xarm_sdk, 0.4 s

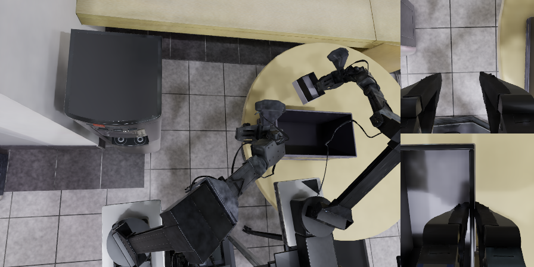R 503 -506 187, 25 9 -96, 36 -93 0, 4. L 304 -116 290, 45 -5 -89, -8 -100 2, 36. Camera 164 201 1048, 17 -19 -97, -9 -98 17
right.set_servo_cartesian([502.7, -506.1, 186.5, 179.9, -15.4, 20.8])
right.set_gripper_position(42)
left.set_servo_cartesian([304.1, -116.4, 289.5, 178.9, -27.2, -4.1])
left.set_gripper_position(377)

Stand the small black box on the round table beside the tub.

right.set_servo_cartesian([511.3, -501.4, 90.3, 179.2, -15.9, 21.0])
right.set_gripper_position(0)
left.set_servo_cartesian([304.0, -116.2, 289.3, 178.9, -27.2, -4.2])
left.set_gripper_position(385)
